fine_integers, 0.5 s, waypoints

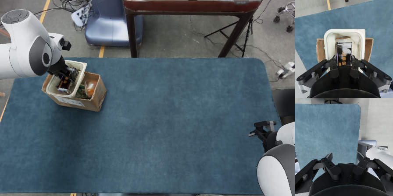R 313 -358 321, 1 -1 -100, -100 -3 -1, 85. L 620 322 197, -1 0 -100, -18 -98 0, 43. Camera 248 -31 867, 39 0 -92, 2 -100 0
31250,-35833,32058,-22552,21852,-229,8493,62034,32173,19693,-31273,2807,92,4303

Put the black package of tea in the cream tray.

31244,-35810,32048,-22558,21853,-231,8494,62121,32133,21419,-31269,2809,73,5406
